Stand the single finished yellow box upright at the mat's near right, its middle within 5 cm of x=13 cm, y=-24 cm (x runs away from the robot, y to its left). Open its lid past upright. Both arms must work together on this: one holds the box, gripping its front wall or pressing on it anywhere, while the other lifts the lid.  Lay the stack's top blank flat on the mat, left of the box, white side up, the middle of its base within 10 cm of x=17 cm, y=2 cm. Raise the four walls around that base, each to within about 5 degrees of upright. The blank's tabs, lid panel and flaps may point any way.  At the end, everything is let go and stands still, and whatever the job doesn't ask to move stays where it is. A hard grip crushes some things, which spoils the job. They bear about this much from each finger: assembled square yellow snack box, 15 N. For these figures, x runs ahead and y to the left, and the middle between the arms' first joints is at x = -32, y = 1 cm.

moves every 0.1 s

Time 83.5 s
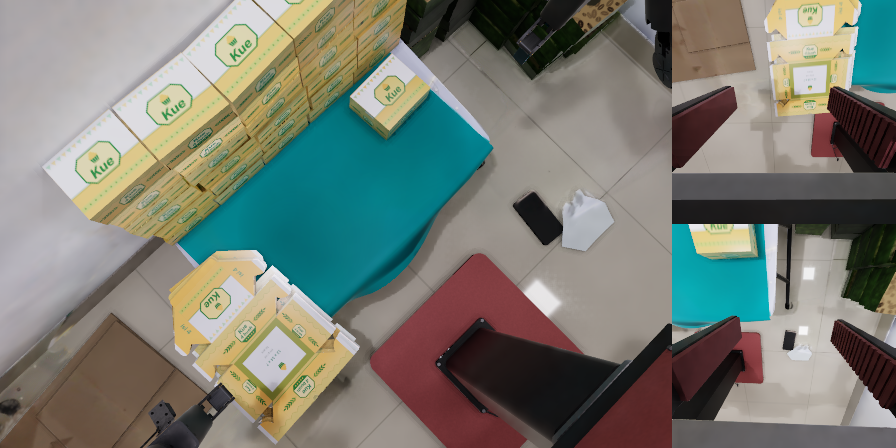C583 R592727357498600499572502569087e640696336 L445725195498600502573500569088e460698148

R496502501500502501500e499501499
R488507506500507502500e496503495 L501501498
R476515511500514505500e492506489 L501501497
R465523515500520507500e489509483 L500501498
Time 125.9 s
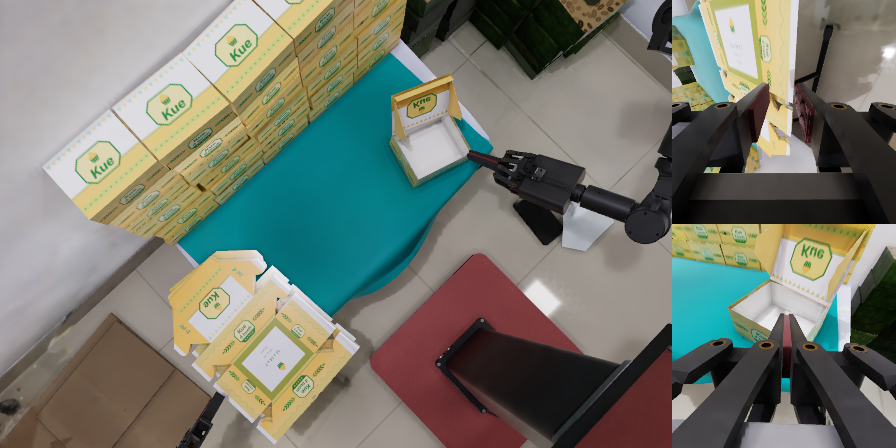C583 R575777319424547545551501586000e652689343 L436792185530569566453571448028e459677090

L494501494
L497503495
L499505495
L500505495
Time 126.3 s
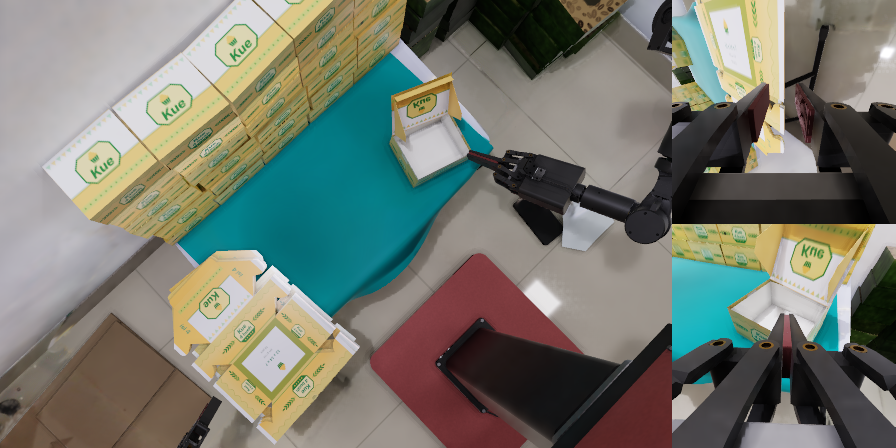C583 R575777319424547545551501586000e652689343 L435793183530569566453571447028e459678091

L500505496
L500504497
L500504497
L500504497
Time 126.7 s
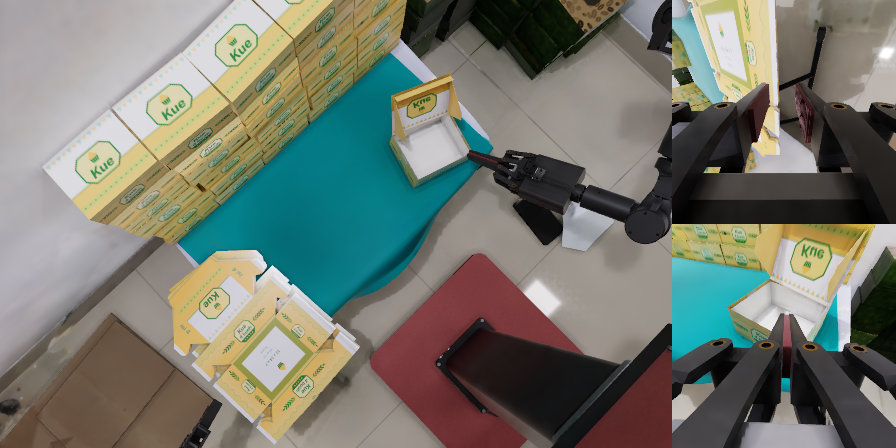C583 R575777319424547545551501586000e652689343 L435795181530569566453571447028e459679091

L500503498
L500503498
L500503498
L500502498
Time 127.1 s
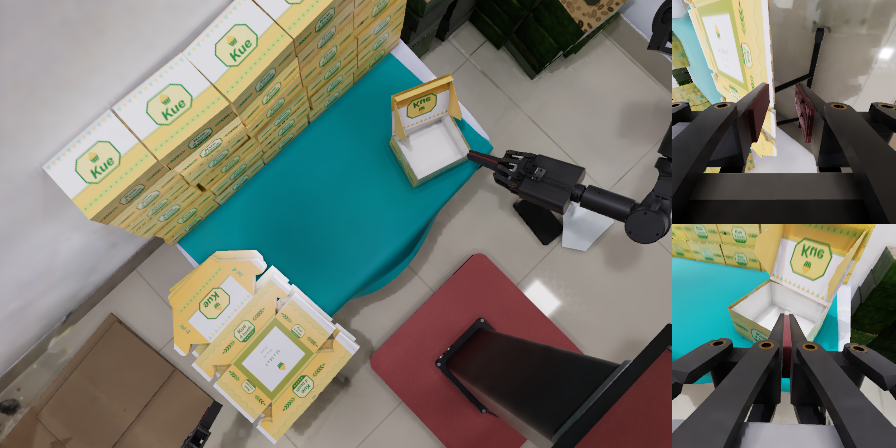C583 R575777319424547545551501586000e652689343 L435796180530569566453571447028e459680092

L500502499
L500502499
L500502499
L500502498
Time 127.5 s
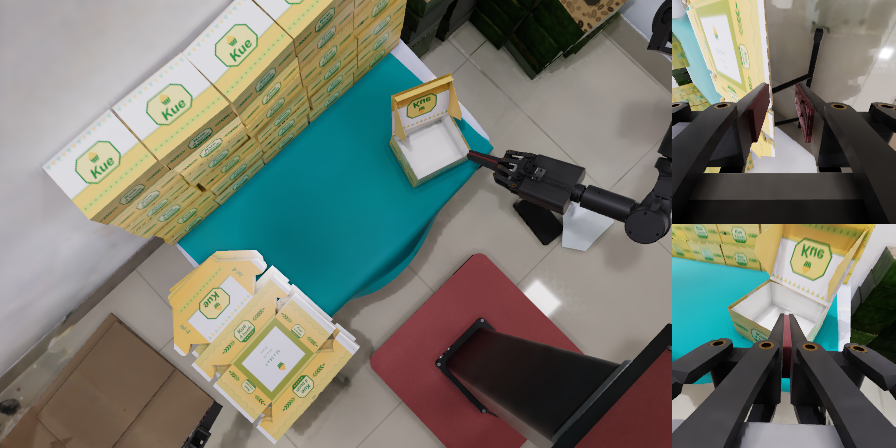C583 R575777319424547545551501586000e652689343 L435797180530569566453571447028e460680092

L500502498
L500502499
L500502499
L500502499
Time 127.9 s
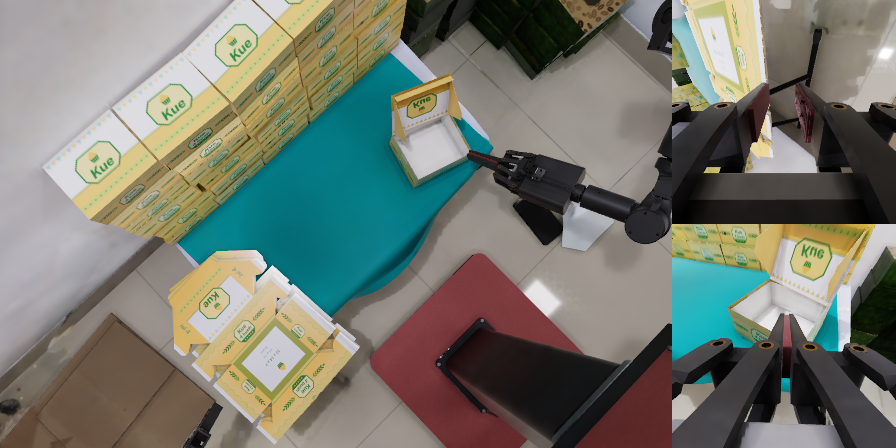C583 R575777319424547545551501586000e652689343 L435797179530569566453571447028e460681092

L501502499
L501502498
L500501499
hold
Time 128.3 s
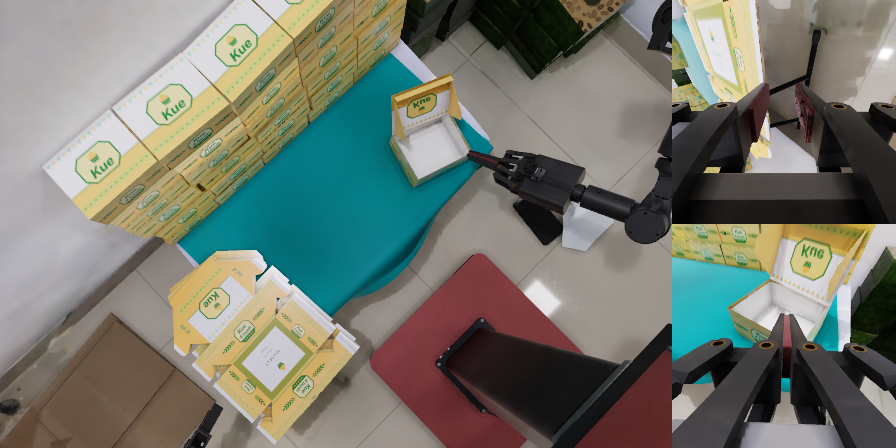C583 R575777319424547545551501586000e652689343 L435798179530569566453571447028e460681092

hold
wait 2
L504500505
L507499509500499501500
L508498510
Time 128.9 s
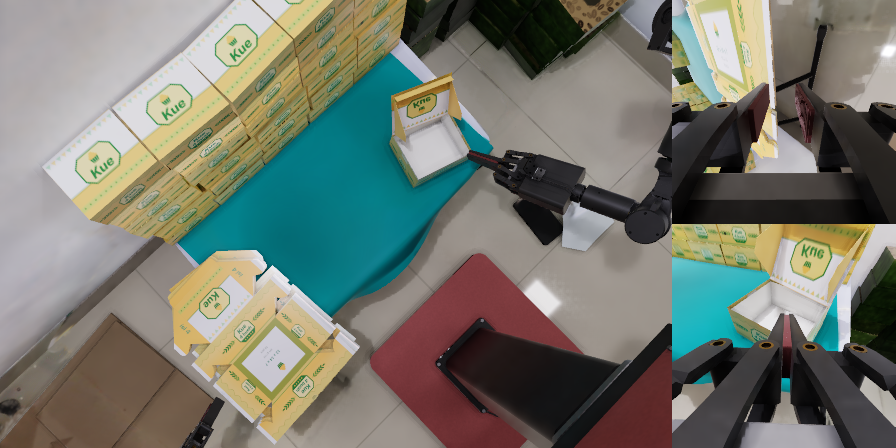C583 R575777319424547545551501586000e652689343 L436797183529568567453571448028e460681092

L508498510
L506499509
L504499506
L504499505
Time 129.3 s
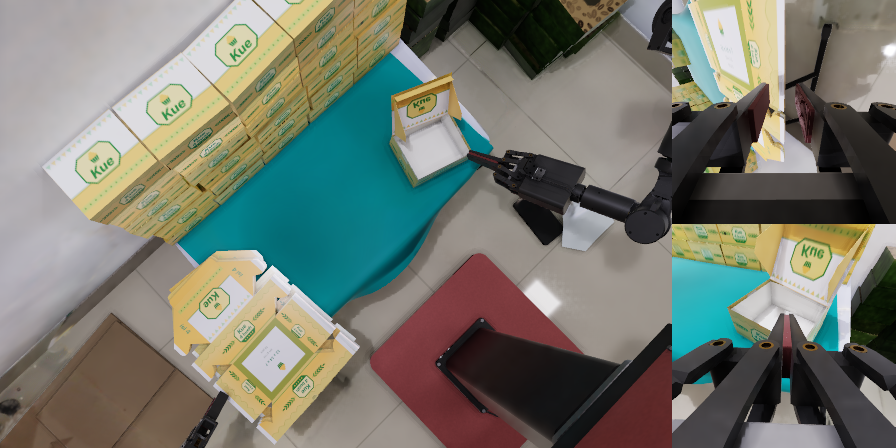C583 R575777319424547545551501586000e652689343 L438796186529568567453571448028e461680091

L505499506
L505499506
L503500504
L503500504
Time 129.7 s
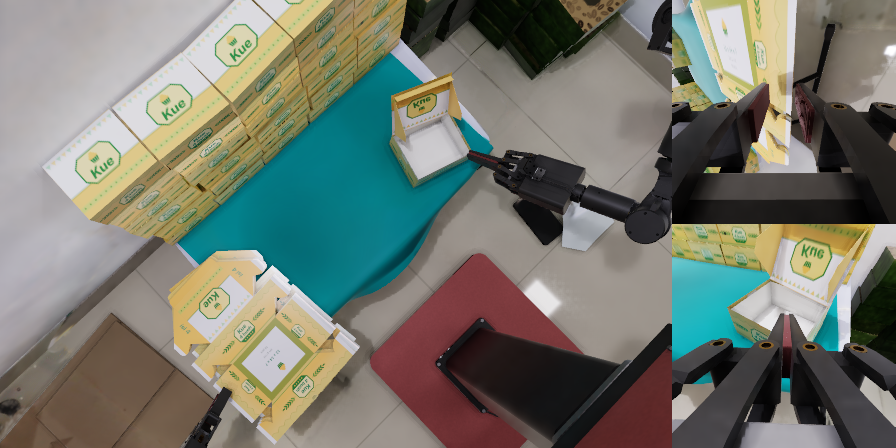C583 R575777319424547545551501586000e652689343 L440796188529568567453571448028e461680090

L504500504
L503500503
L501498501
L500496500
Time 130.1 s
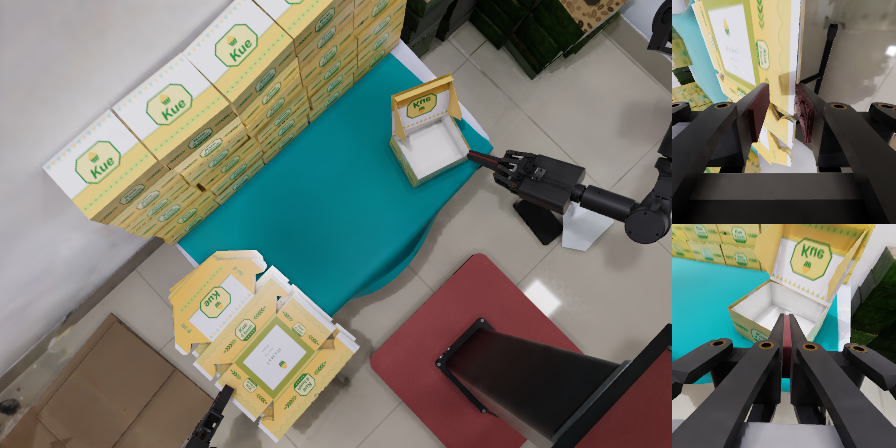C583 R575777319424547545551501586000e652689343 L441796189529568567453571448028e461680090

L500496500
L500495500
L500495499
L500496499
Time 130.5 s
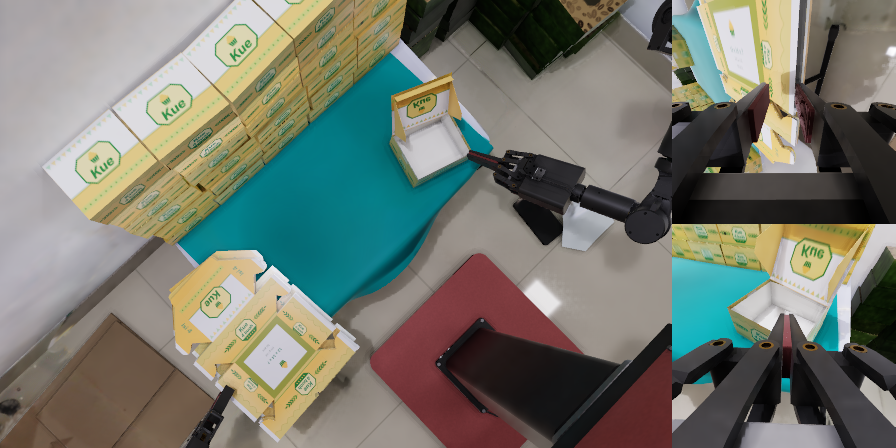C583 R575777319424547545551501586000e652689343 L441794189529568567453571448028e461678089

L500494501
L501492501
L500495500
hold
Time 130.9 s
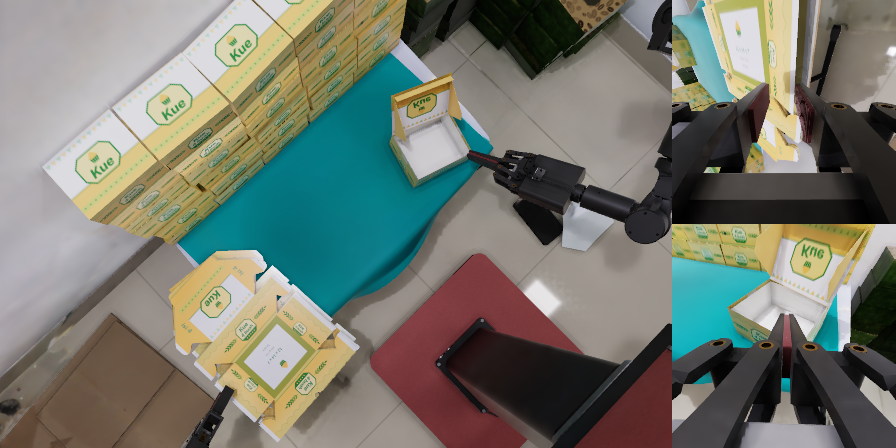C583 R575777319424547545551501586000e652689343 L442792189529568567453571448028e461677088

hold
hold
L501502500500499500500
L501504500
L502504500
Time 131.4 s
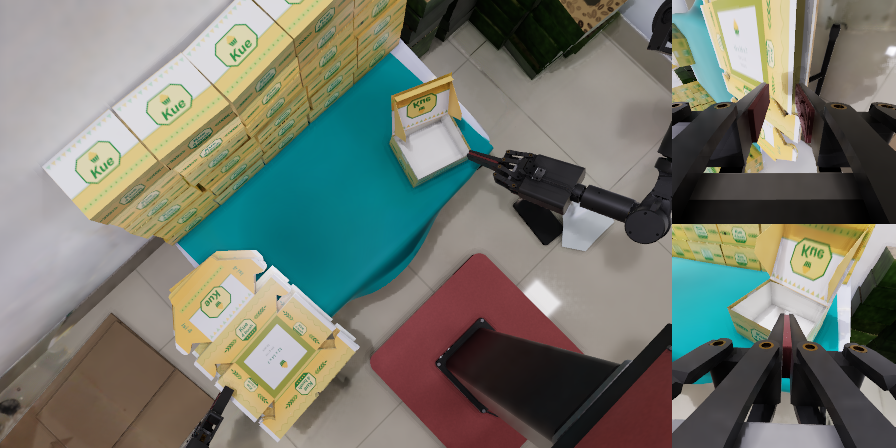C583 R575777319424547545551501586000e652689343 L442792189529568567454571447028e461677087

L504503503
L504498502
L505493501
L504491502
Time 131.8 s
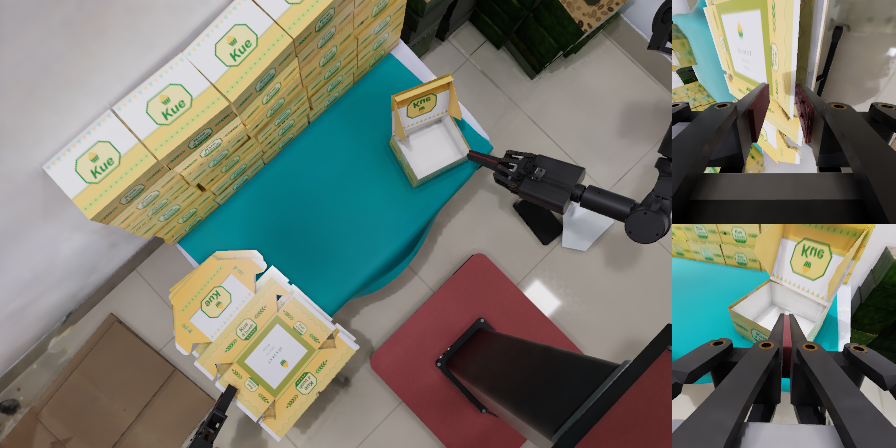C583 R575777319424547545551501586000e652689343 L444791190529568567454572447028e461677087

L503491503
L503491504
L504492504
L504493504
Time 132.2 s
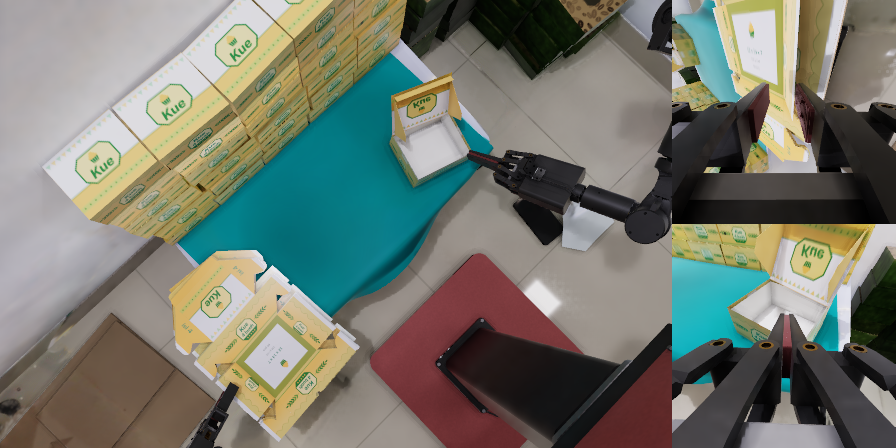C583 R575777319424547545551501586000e652689343 L445788192529568567454571447028e461674085

L505493505
L503496503
hold
hold
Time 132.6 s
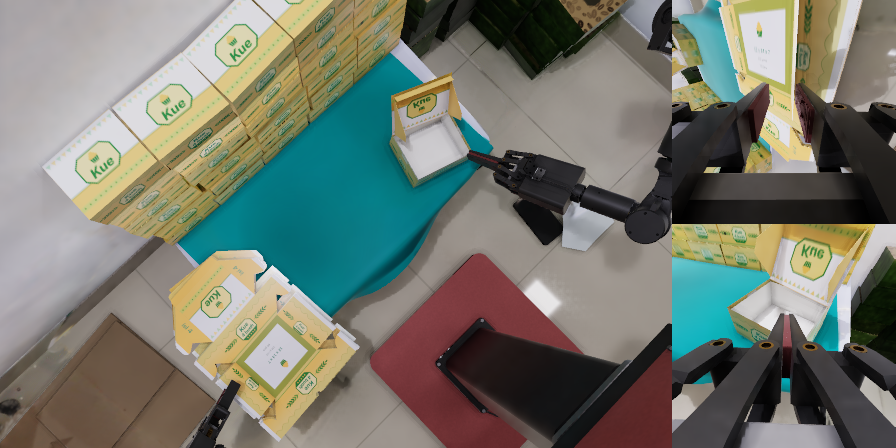C583 R575777319424547545551501586000e652689343 L446786193529568568454572448028e461673084

hold
L501502499500499500500
L503505499
L503506498
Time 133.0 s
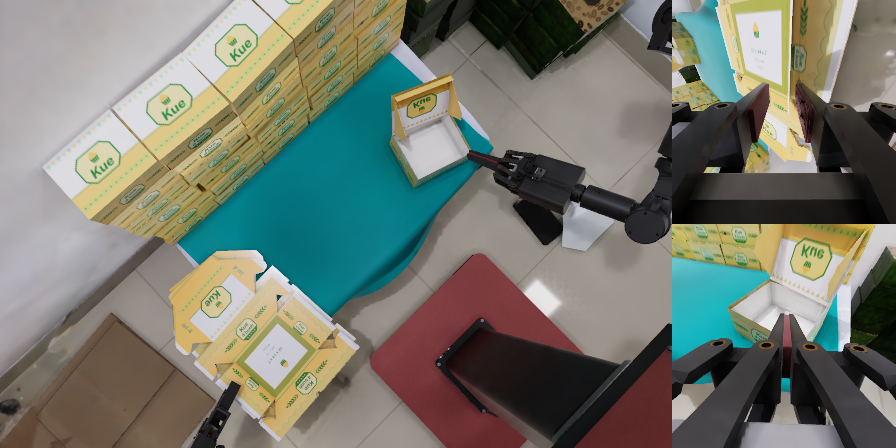C583 R575777319424547545551501586000e652689343 L446787193528568568454571447028e461673084

L503505499
L503504499
L502504501
L501504502
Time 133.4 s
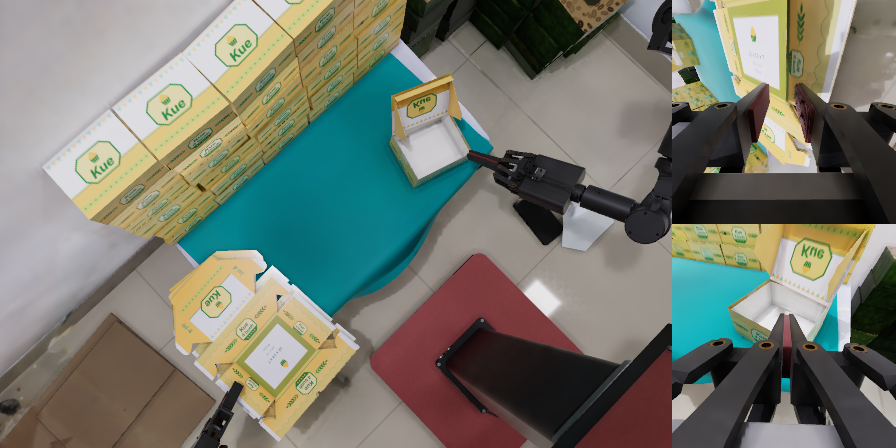C583 R575777319424547545551501586000e652689343 L447789192528568567455571447028e462674084

L501503502
L501502502
L501502502
L501503502
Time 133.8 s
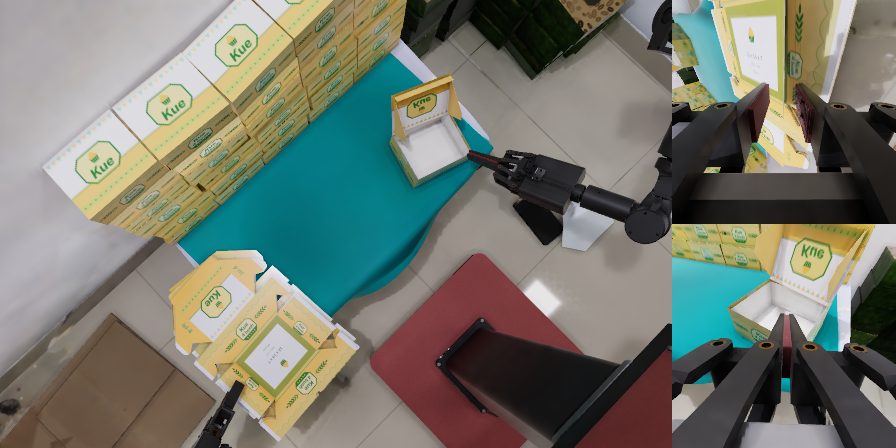C583 R575777319424547545551501586000e652689343 L448790192528568567455571446028e462675085

L501502502
L501502502
L501502502
L500502502
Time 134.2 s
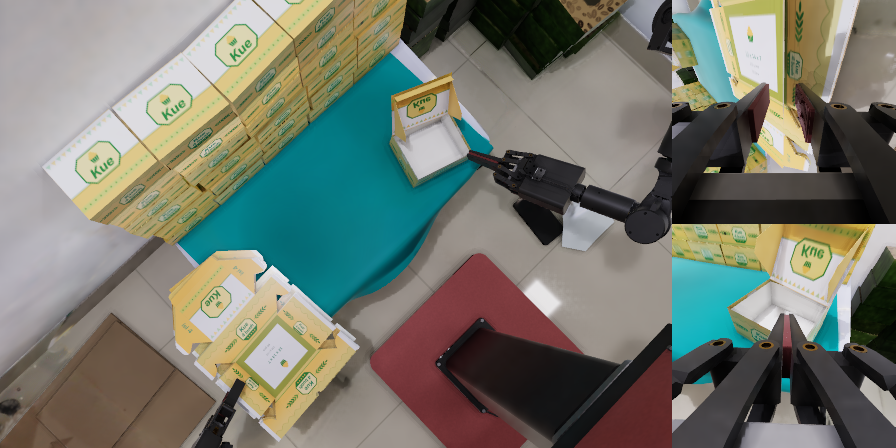C583 R575777319424547545551501586000e652689343 L448791193528568567455571446028e462676085

L500502500500500500492
L500502499500500500492
L499502499500500500483
L499502499500500500490
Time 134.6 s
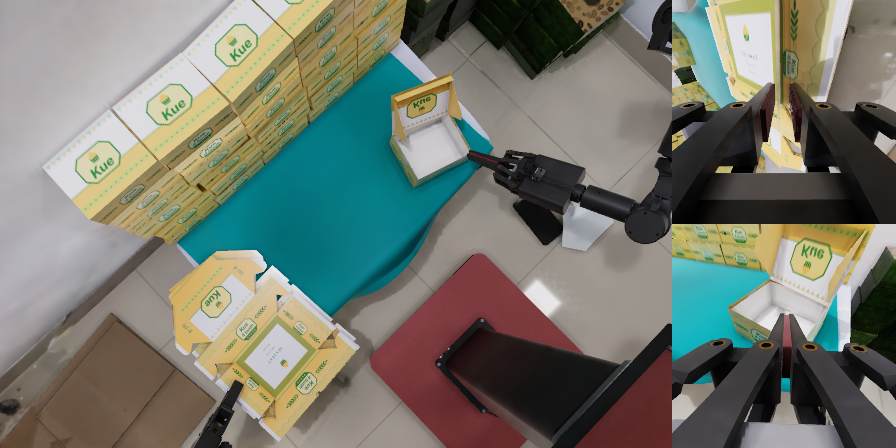C583 R575777319424547545551501586000e652689343 L447792193528569567454571446012e462676086

L499502499500500500484
L499501499500500500492
hold
hold
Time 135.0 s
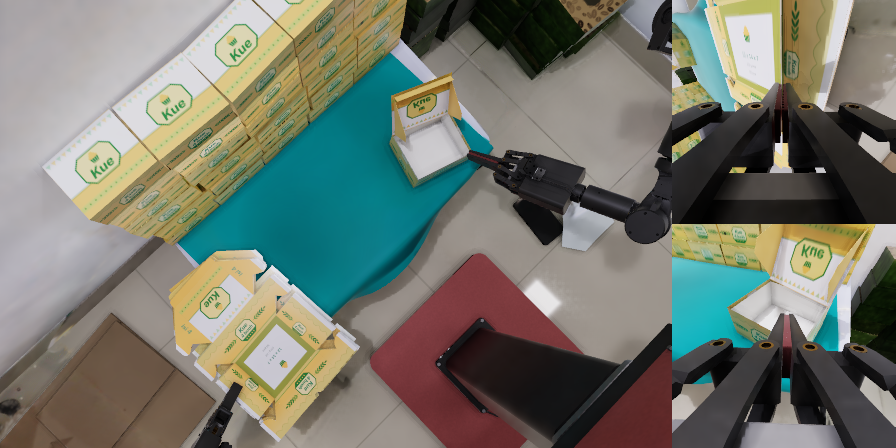C583 R575777319424547545551501586000e652689343 L447792193528568567455571446001e462677086

hold
hold
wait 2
L499495499
L498489498501500499499
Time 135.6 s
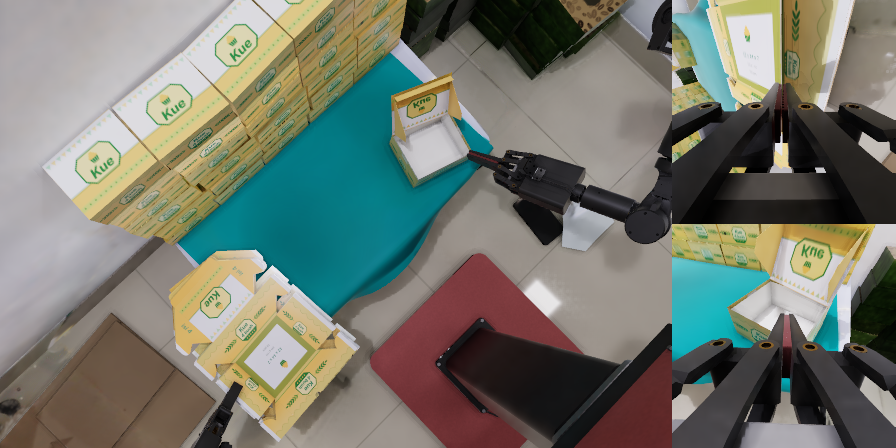C583 R575777319424547545551501586000e652689343 L447791193528568567454571447001e462676085

L498486497
L497485496502500499499
L498485497
L498486497501500498499
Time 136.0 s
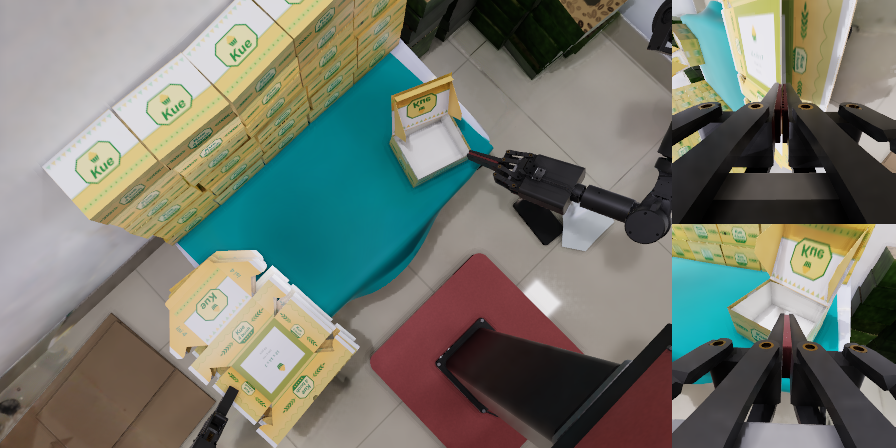C583 R575777319424547545551501586000e652689343 L446785192529566569455573449001e462673083

L498486497
L498490498
L497490497501500499499
L497488496
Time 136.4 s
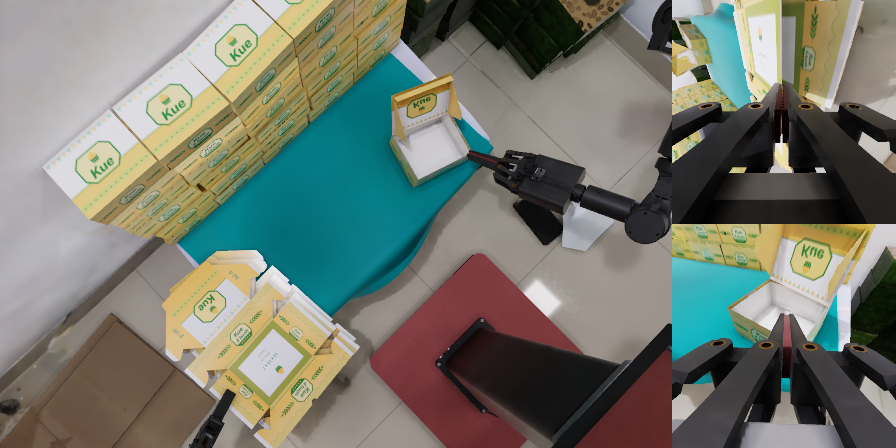C583 R575777319424547545551501586000e652689343 L445780190530565569456574449001e461671082

L497486496502500499499
L496486495
L496486495501500499499
L497486496502501499499
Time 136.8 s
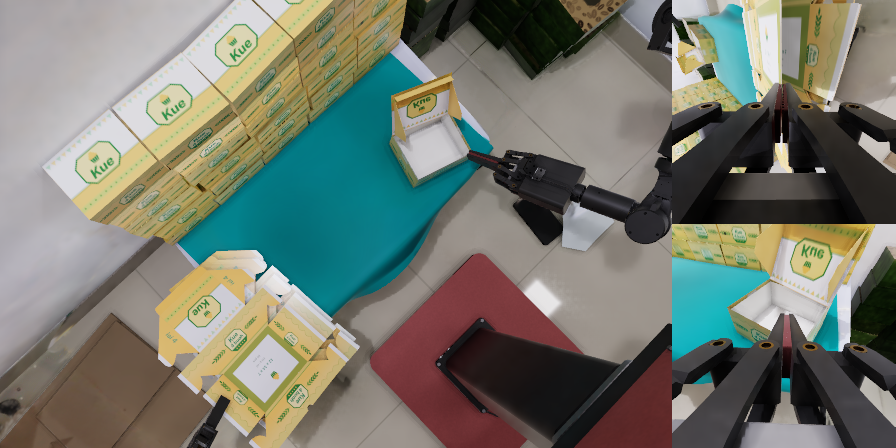C583 R575777319424547545551501586000e652689343 L444775189532563571457576451001e461668080

L497486496
L498491497501500499499
L497491496
L496488495501500498499
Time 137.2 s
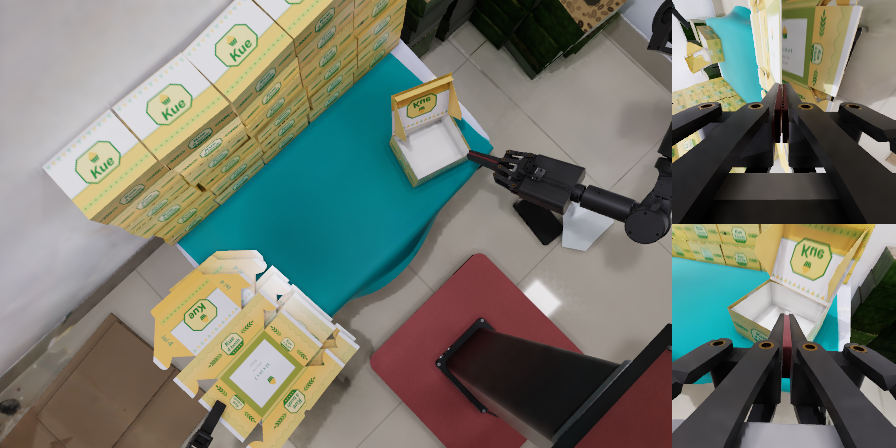C583 R575777319424547545551501586000e652689343 L443770187533562572458577453001e461666079

L495487494
L495487495501500499499
L495488495502500499499
L495487494
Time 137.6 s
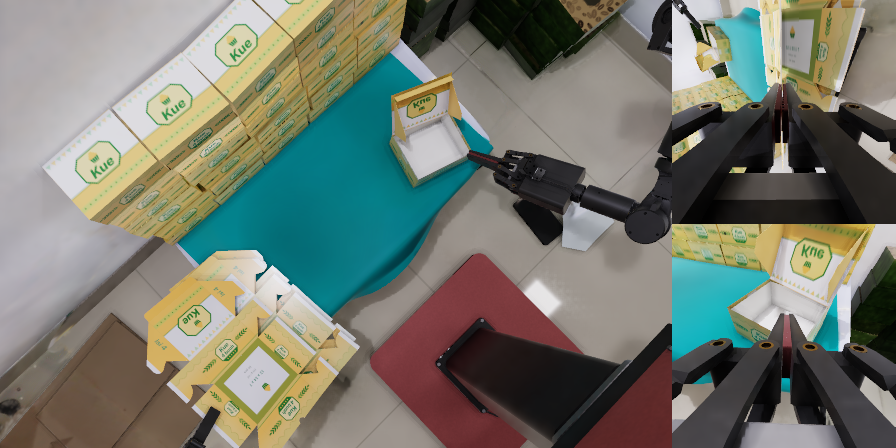C583 R575777319424547545551501586000e652689343 L441765185534559573459579454001e460663078

L496487494501500498499
L497491496
L496491496501500499499
L495489495
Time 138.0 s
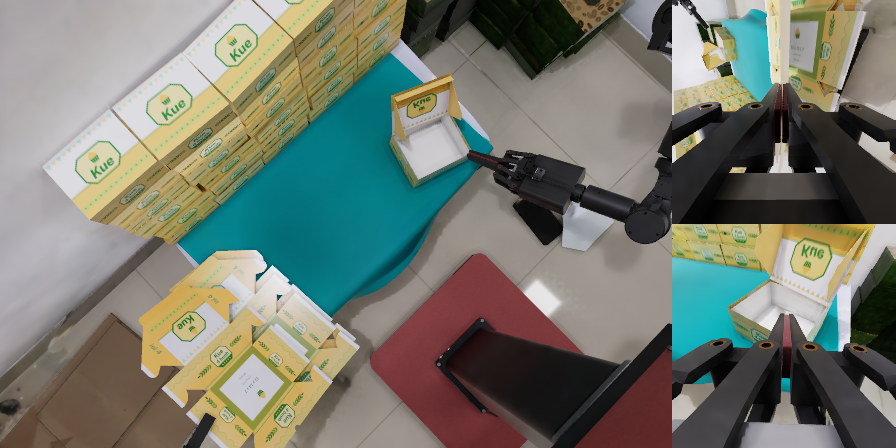C583 R575777319424547545551501586000e652689343 L440761183535558574461581456001e460661077

L494488494501500499499
L495488494502500499499
L494488494502500499499
L494488493501500498499
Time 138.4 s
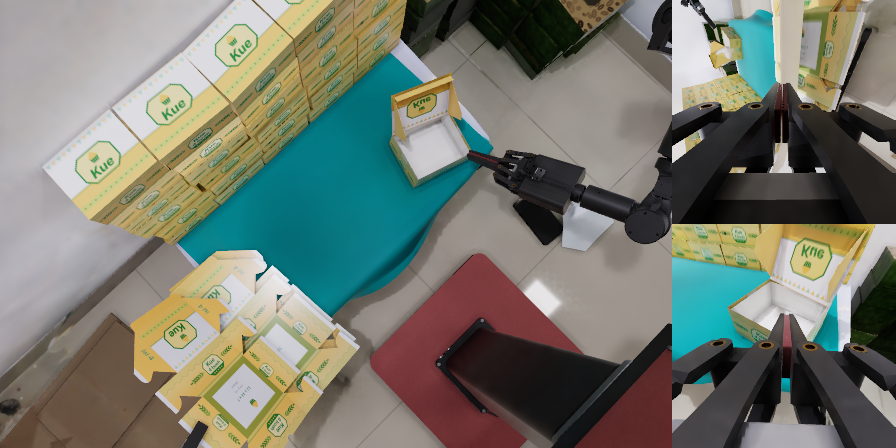C583 R575777319424547545551501586000e652689343 L438756180536555575462582457001e460660076

L494487493
L496491496501500499499
L496493495
L494492493502500499499
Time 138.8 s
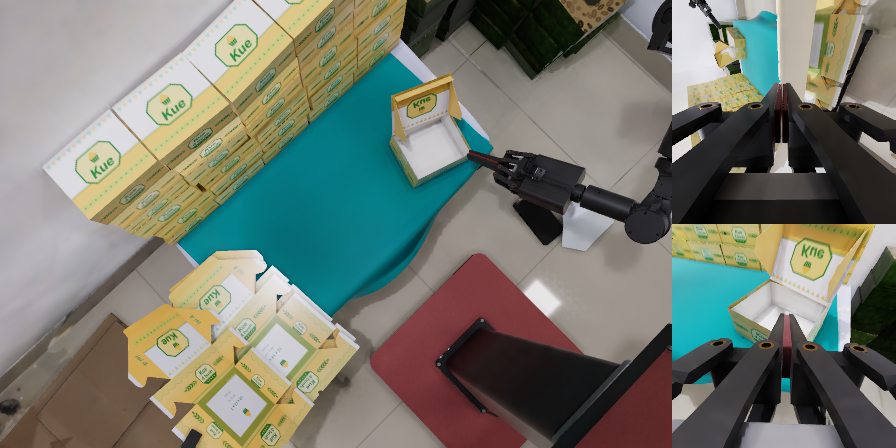C583 R575777319424547545551501586000e652689343 L436752178537554576463583459001e459658076

L493491492502500498499
L492491492502500498499
L492490492502500498499
L492490492502500498499
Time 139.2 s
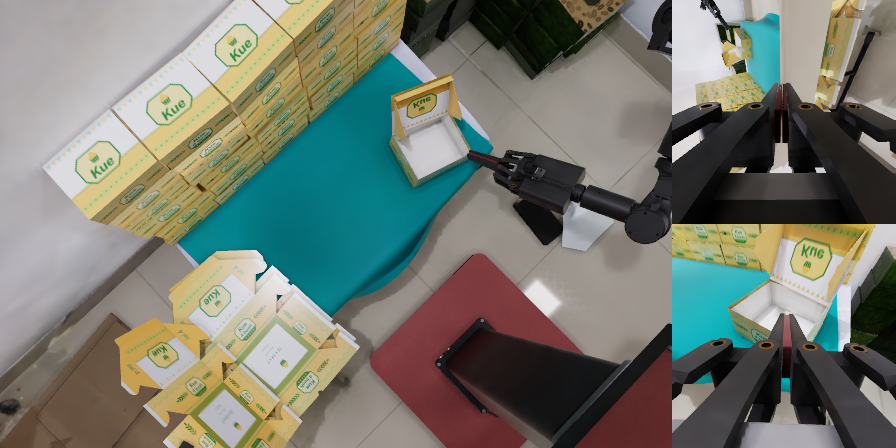C583 R575777319424547545551501586000e652689343 L433748174539551577466585461001e458658077

L492490492
L495494495
L495497495501500500499
L494498494
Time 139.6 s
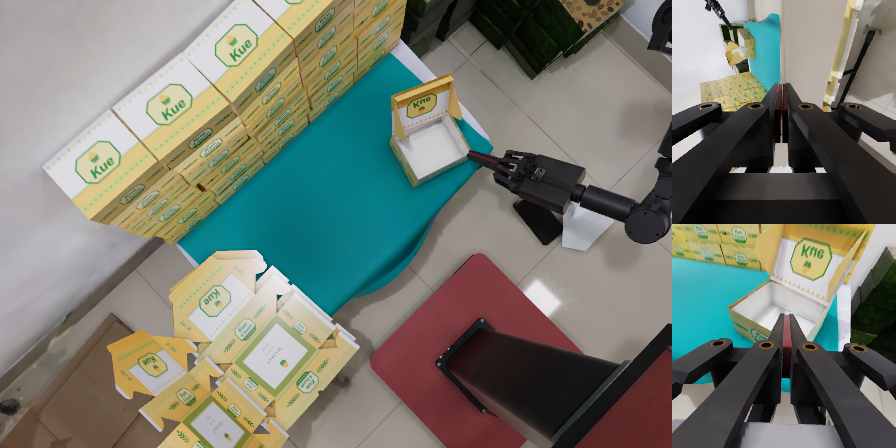C583 R575777319424547545551501586000e652689343 L430746171539550578466586462001e458658077

L494497494
L495497495
L495498495
L496498496
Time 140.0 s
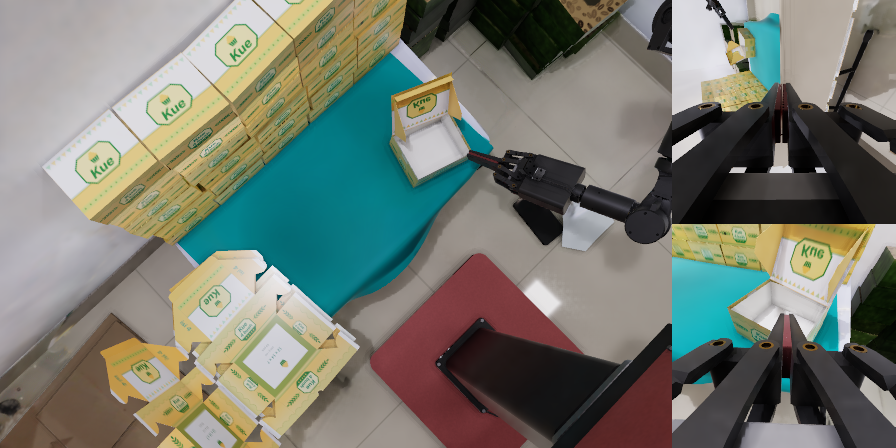C583 R575777319424547545551501586000e652689343 L428745169539549578466586462001e457658078

L496498496
L496499496
L497499497
L497499497
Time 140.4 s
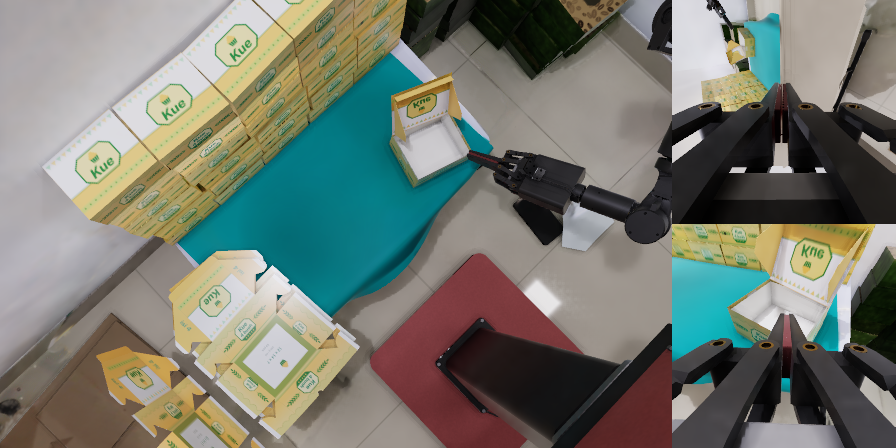C583 R575777319424547545551501586000e652689343 L427745167539549578466586462001e456658079

L497498497
L498498498501500499499
L498499498
L498499499
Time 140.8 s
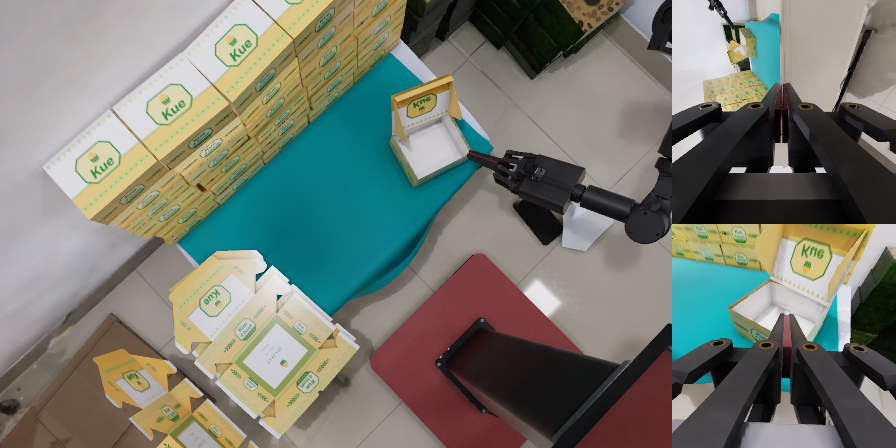C583 R575777319424547545551501586000e652689343 L426744166539549578467587463001e456659080

L498499498
L498499498
L499499499
L499499499
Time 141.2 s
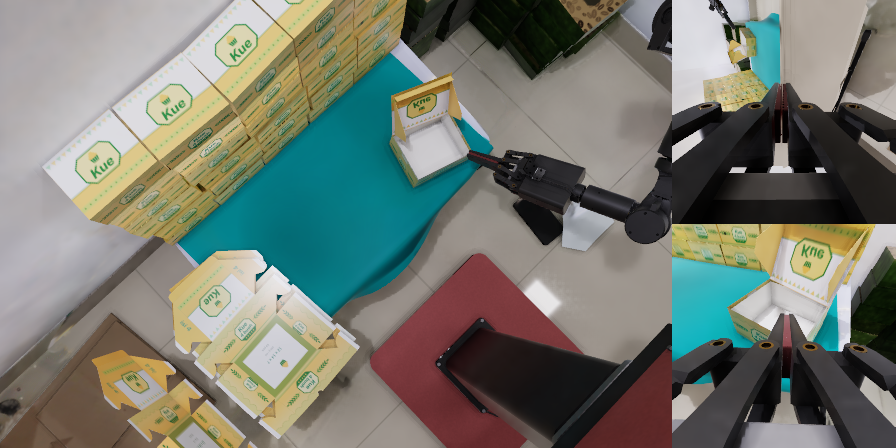C583 R575777319424547545551501586000e652689343 L425744165539548578467587463001e456659080

L499499498
L498499498
L498499499
L498499499
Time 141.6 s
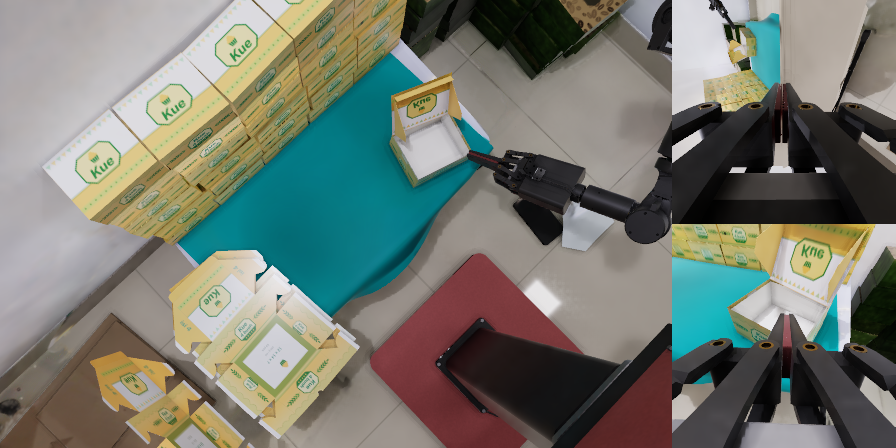C583 R575777319424547545551501586000e652689343 L425744165539548578467587463001e455659080

L499500498
L499500498
hold
hold
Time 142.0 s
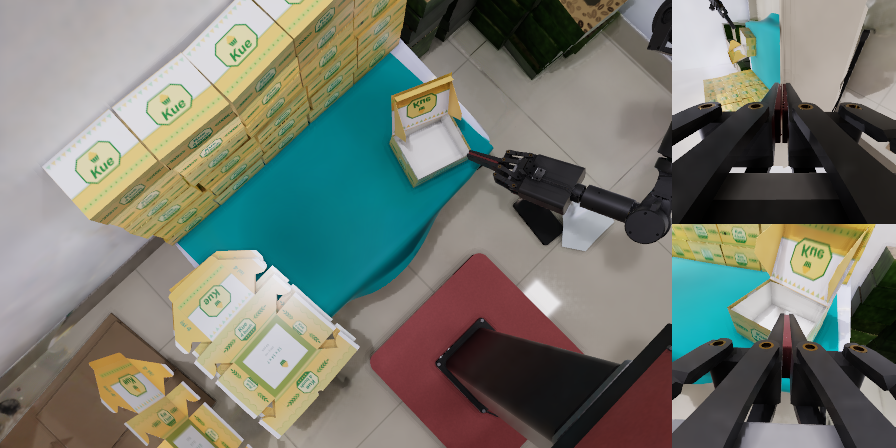C583 R575777319424547545551501586000e652689343 L424744164539548578467587463001e455659081

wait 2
L503504503
L505508506
L506510507
L507511508
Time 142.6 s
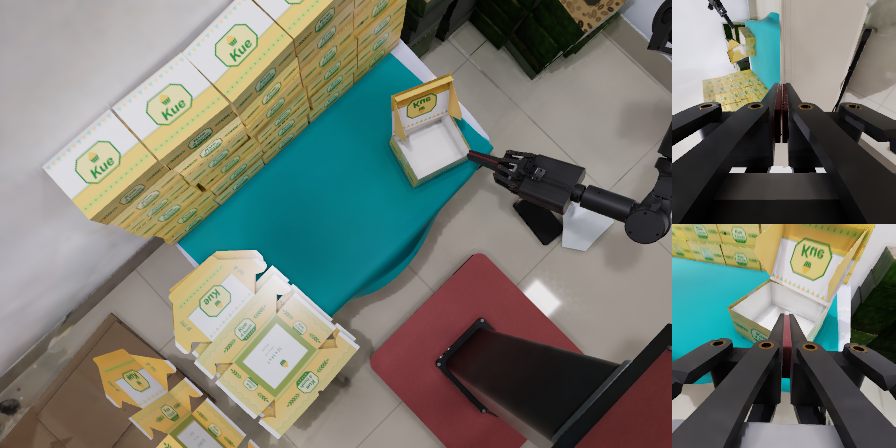C583 R575777319424547545551501586000e652689343 L426747166539548578467587463001e456661081

L508511508
L508511507
L505508505
L506504507499500500499
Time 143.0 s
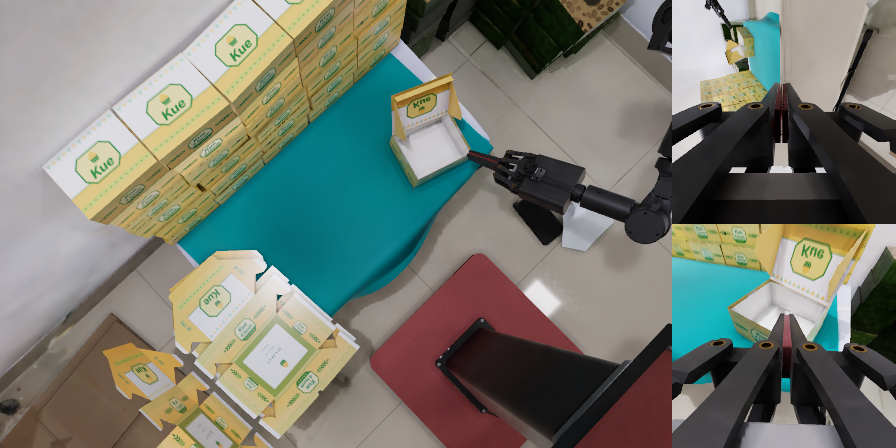C583 R575777319424547545551501586000e652689343 L428750169539548578467587463001e457663081

Re493499500 L508503509
Re492499500 L510502511499501501499
L510503510
L510503510
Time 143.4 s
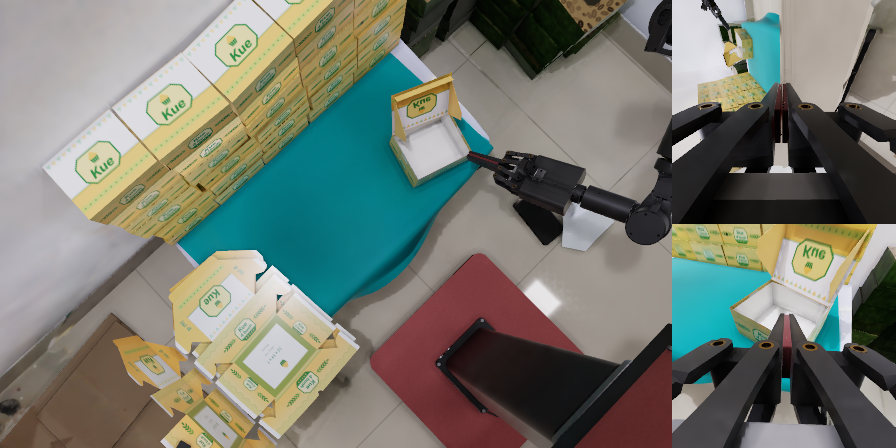C583 R575776318423547544551501586000e651688343 L432751174540549577466586462001e458662079

L509503510499500501499
L508503509
L509501509
L510501510499500501499
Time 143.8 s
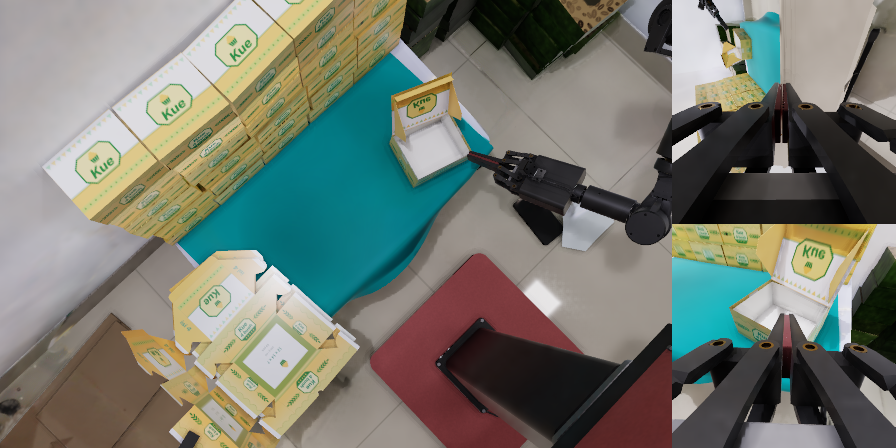C583 R575776318423547544551501586000e651688343 L436752178539551577465585461001e459661078

L510501510
L510501510
L509501511499500501499
Re493499500 L509501511
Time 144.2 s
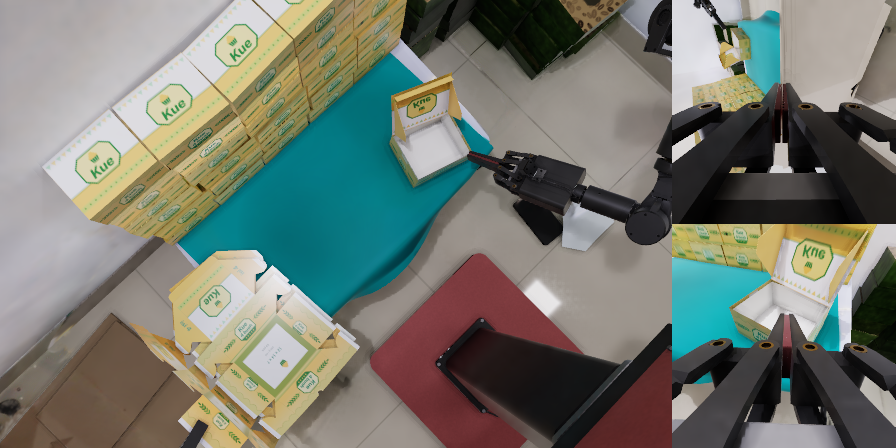C583 R575776318424547544551501586000e650688343 L439753183538552576464584461001e460660077

Re493499500 L510500510499500501499
L510500510
L510500510499500501499
L510500511
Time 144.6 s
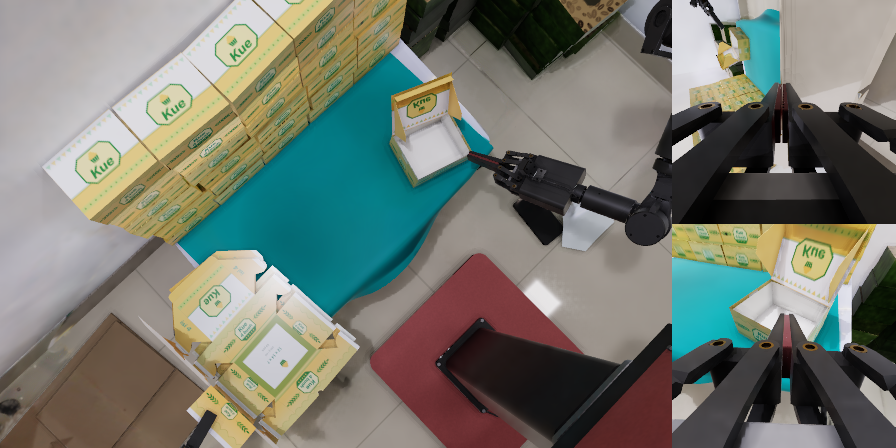C583 R575776318424547544551501586000e649688343 L443753187537554576463583459001e460659076

L510500510498500501499
L509500510
L510500510
L510500511499500501499
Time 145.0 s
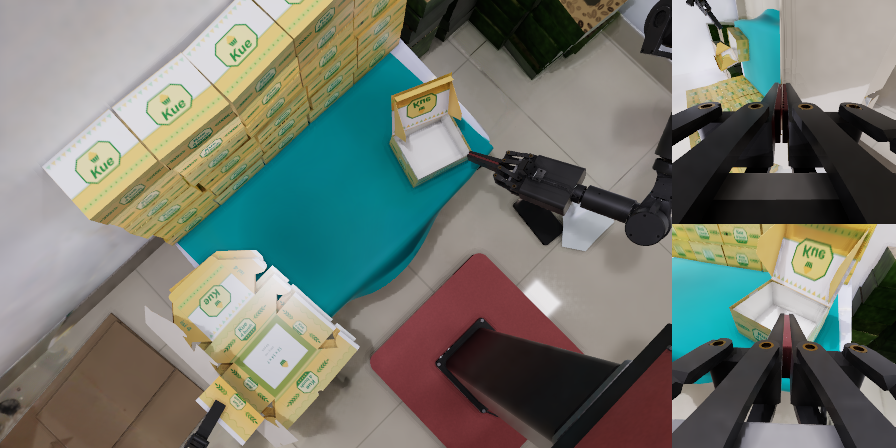C583 R575776318423547544551501586000e649688343 L447753192536555575462582458001e460658075

L509500511
Re494499499 L509500511499500502499
Re493499499 L509500511
L510500511499501501499
